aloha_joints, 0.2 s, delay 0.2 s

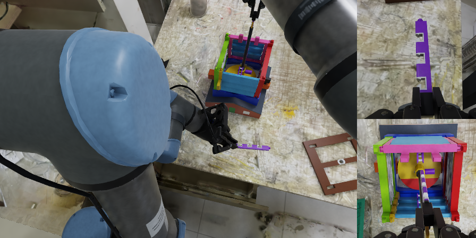R joints -60 -122 -61 -93 95 34, 649 -16 379, -13 1 -99, -8 -100 0, 11. L joints -84 -111 -146 -21 47 88, 340 -21 116, -4 -69 -72, -98 -12 17, 14. Camera 91 7 885, 36 21 -91, 23 -96 -13
[-1.472, -1.946, -2.544, -0.372, 0.812, 1.527, 0.16, -1.055, -2.127, -1.065, -1.628, 1.651, 0.586, 0.13]

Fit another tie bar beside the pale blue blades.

[-1.462, -1.866, -2.516, -0.481, 0.814, 1.425, 0.00, -1.051, -2.130, -1.079, -1.611, 1.652, 0.589, 0.00]
